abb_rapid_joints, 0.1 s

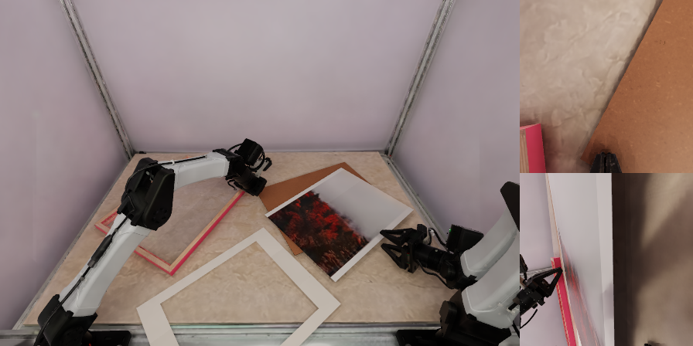R joints -23 94 3 51 -55 57, 264 -362 29, 73 58 -37, -30 -22 -93, 44. L joints -38 149 129 -38 1 -1, 490 12 17, 40 -34 -85, -62 -79 3, 0. Camera -174 3 649, 77 0 -64, 0 -100 -1
T_ROB_R: MoveAbsJ [-23.0,93.6,3.4,51.3,-55.1,57.2], vmax, fine, tool0;
T_ROB_R: g_MoveTo 44.3;
T_ROB_L: MoveAbsJ [-38.0,149.2,128.5,-37.6,1.2,-0.5], vmax, fine, tool0;
T_ROB_L: g_MoveTo 0.0;

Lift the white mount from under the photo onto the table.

T_ROB_R: MoveAbsJ [-15.9,98.2,3.1,62.4,-49.4,65.4], vmax, fine, tool0;
T_ROB_R: g_MoveTo 44.5;
T_ROB_L: MoveAbsJ [-38.4,149.5,127.4,-38.9,0.1,-0.4], vmax, fine, tool0;
